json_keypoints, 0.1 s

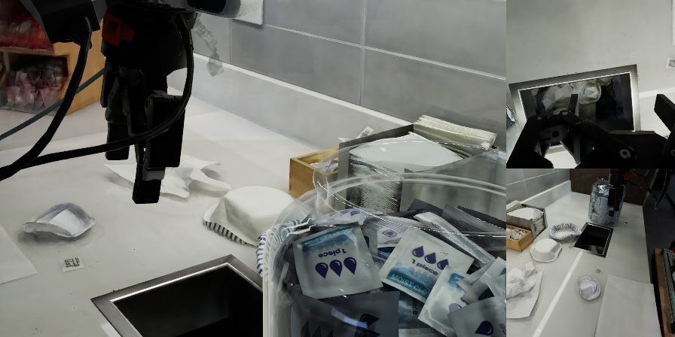R 425 -23 175, -13 12 -98, 9 99 11, 87. Camera 228 -569 406, 48 80 -36, 86 -52 0
{"arm": {"points": [440.6, -37.6, 293.4, 419.8, -76.4, 169.6, 429.2, 29.9, 181.2]}}

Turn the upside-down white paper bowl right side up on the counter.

{"arm": {"points": [474.8, -13.4, 299.1, 459.2, -54.1, 175.0, 468.2, 52.9, 185.7]}}
